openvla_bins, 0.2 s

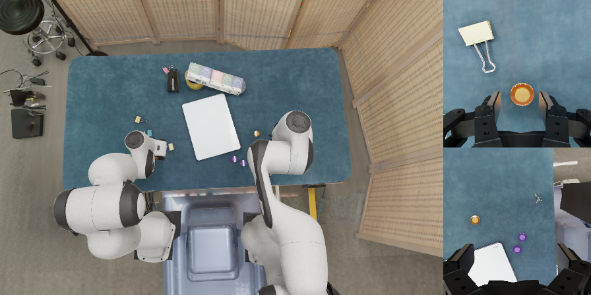R 206 -2 1141, -1 21 98, -5 98 -21, 85. L -318 34 1408, -1 19 98, -5 98 -19, 42. Camera 1427, 0 -19 -98

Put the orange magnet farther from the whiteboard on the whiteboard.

128 128 128 128 128 128 255 128 129 131 128 128 128 125
